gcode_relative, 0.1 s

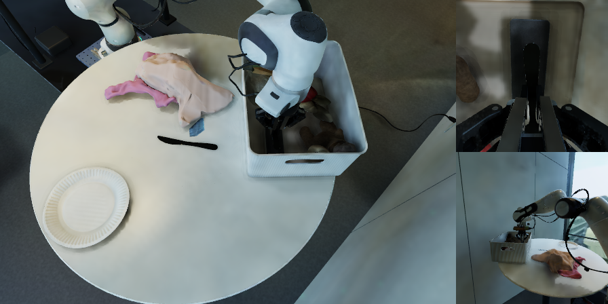R 719 10 78, -1 -3 -100, -72 -69 3, 12. Camera 904 -405 778, -30 35 -89, 75 67 1

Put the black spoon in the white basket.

G91 G1 X-0.1 Y0.1 Z-2.7 A0.0 B0.2 C0.0 S0.3
